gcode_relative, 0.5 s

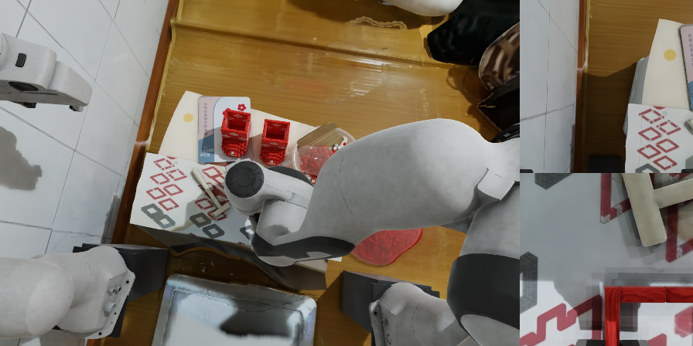R 226 24 27, -1 -2 -100, 89 45 -2, 7. L 331 408 313, 2 -1 -100, 3 -100 1, 78. Camera 114 -10 806, 25 3 -97, 11 -99 0

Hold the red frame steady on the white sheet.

T1 G91 G1 X0.0 Y0.0 Z0.0 A0.0 B-0.1 C0.1 S0.0
